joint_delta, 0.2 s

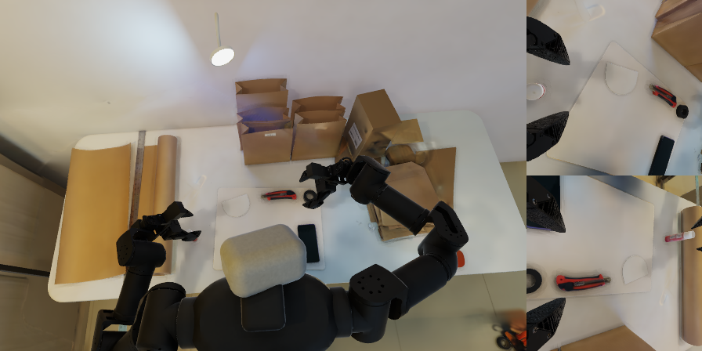R joints -55 -63 69 -106 -27 26 55, 421 -163 163, 0 58 -82, 100 0 0, 92. L joints 19 37 8 -132 -18 47 -76, 336 251 138, 25 -51 -82, -90 -43 0, 70. Camera 19 -11 1317, 39 -1 -92, -6 -100 -2

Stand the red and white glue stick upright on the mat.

L516504520489505496496500
